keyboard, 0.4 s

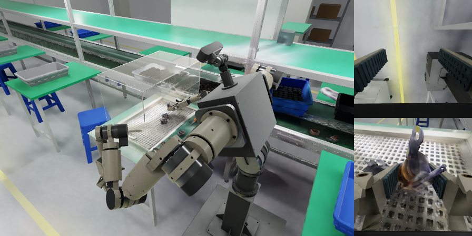R -47 856 1383, -74 57 36, 44 1 90, 41. L -300 832 652, 2 100 -2, 58 1 82, 75. Camera 923, 0 56 83, 100 0 0

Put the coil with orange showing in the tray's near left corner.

R> a13 r36 s36 x41
